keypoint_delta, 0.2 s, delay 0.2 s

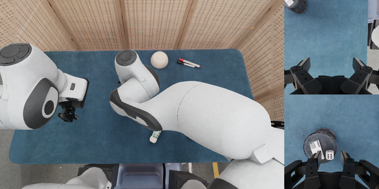R -49 740 277, 1 100 1, 30 0 -95, 40. L -255 580 164, 0 100 -5, -9 -5 -99, 85. Camera 880, -1 94 34, 100 1 0

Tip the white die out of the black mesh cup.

R498513502496501493497501502 L500500500
